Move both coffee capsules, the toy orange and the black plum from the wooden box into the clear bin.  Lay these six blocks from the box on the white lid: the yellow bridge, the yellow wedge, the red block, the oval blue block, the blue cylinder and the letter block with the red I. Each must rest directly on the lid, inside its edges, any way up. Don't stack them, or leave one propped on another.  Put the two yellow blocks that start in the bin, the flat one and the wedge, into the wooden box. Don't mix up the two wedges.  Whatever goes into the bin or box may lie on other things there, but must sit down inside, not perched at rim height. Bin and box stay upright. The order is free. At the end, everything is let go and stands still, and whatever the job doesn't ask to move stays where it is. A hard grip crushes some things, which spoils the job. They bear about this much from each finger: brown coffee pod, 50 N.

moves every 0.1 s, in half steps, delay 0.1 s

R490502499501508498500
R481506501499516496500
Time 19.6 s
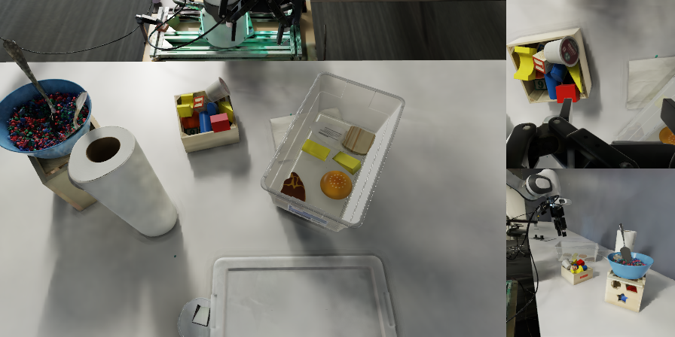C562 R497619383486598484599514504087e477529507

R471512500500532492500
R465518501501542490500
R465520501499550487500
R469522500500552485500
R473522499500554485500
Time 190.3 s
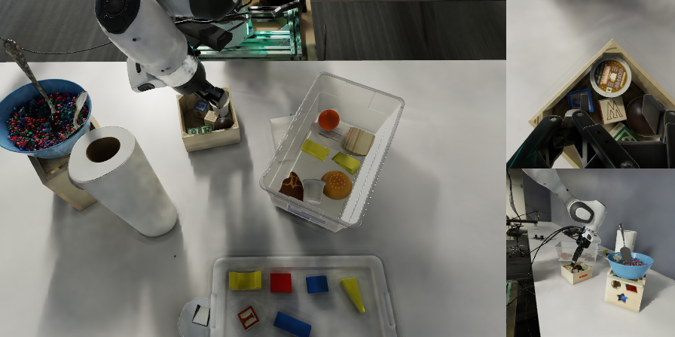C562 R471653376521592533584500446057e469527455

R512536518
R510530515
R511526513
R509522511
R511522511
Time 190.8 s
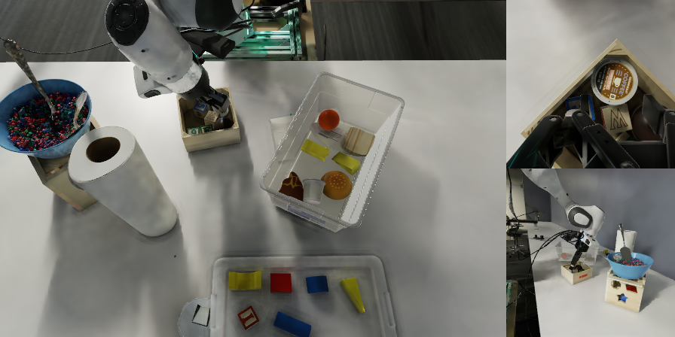C562 R472658377521592533584501446057e468528454

R511522513
R511520513
R509516511
R510510509
R509508506
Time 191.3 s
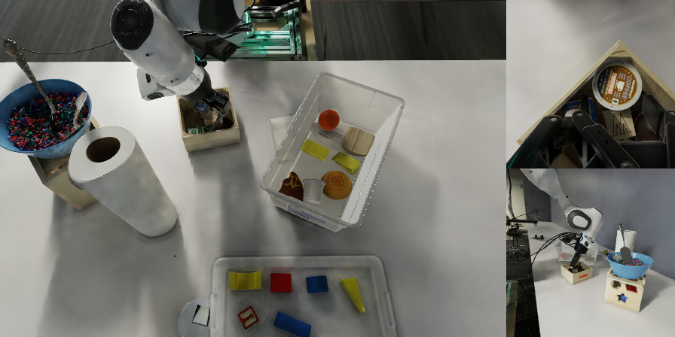C562 R472660378520592533584501446057e468528453

R509506506
R509506506
R509504506
R509502505
R506500502
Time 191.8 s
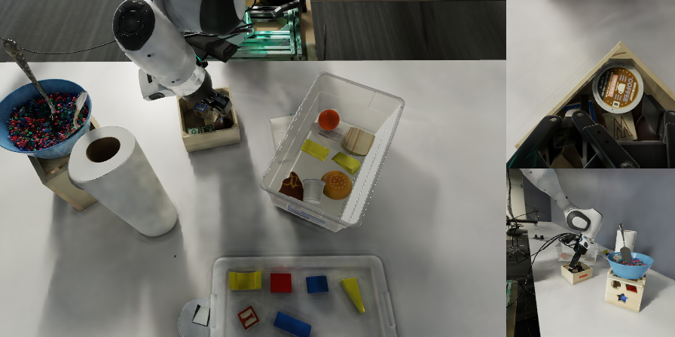C562 R473661379521592533584500446057e468528453

R502498501
R500496500
R498496501
R498496501
R498496501
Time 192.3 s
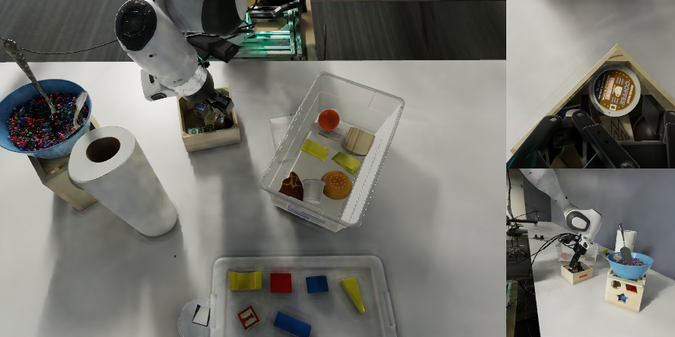C562 R473661379521592532584500445057e469528453

R499496502
hold
hold
hold
hold
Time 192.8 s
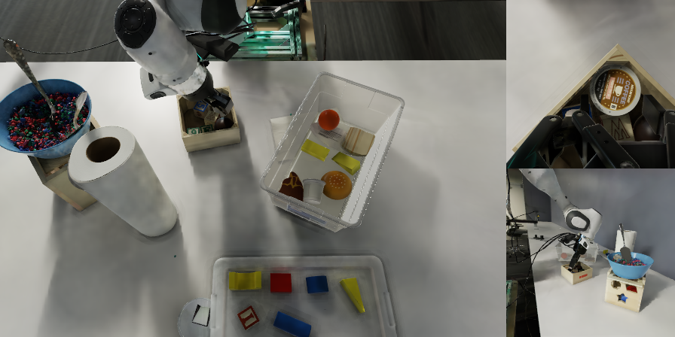C562 R473661379521592532584500445057e469528454

hold
hold
R500500500500500500460
R500500500500500500460
R500500500500500500460
R500500500500500500460
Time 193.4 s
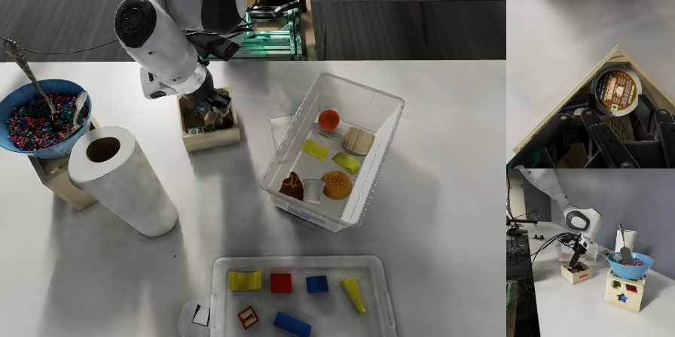C562 R473661379521592532584500445043e469528454

R500502500500500500460
R500502500500500500460
R500502500500500500460
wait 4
R498486499
R497472497
R495438497
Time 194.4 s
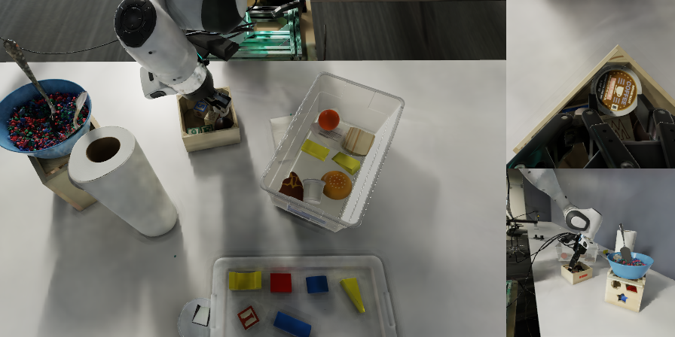C562 R473660379521592532584500445043e469528455

R493406496
R493386496
R495380497
R496412499
R498446501
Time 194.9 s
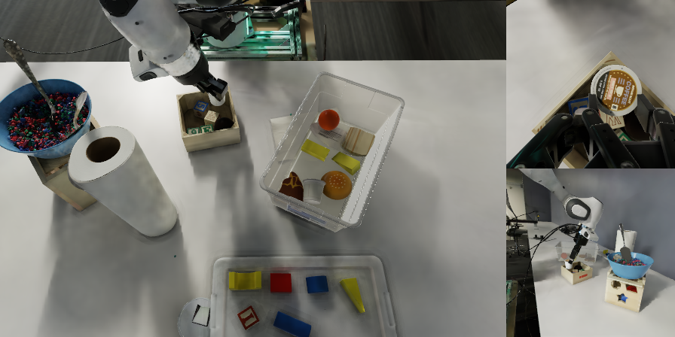C562 R472645378521593530584499445043e471526461

R499476504
R499490504507500498490
R498494499
R499496496
R498498493
